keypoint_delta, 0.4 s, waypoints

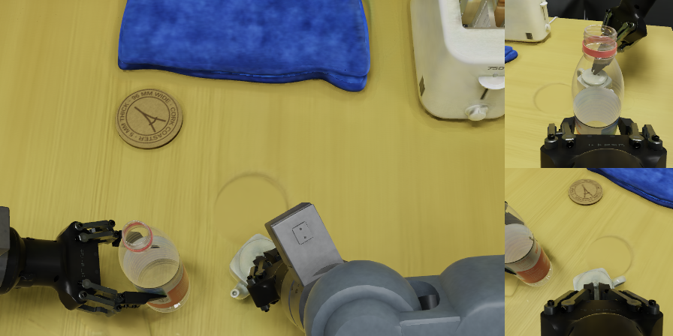R 12 847 253, -26 86 43, 86 0 51, 8. L -112 844 237, 78 62 11, 15 0 -99, 60. Camera 932, 0 92 40, 100 0 0

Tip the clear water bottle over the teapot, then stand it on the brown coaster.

R499477500507500503494500496 L501475499498499508500499493
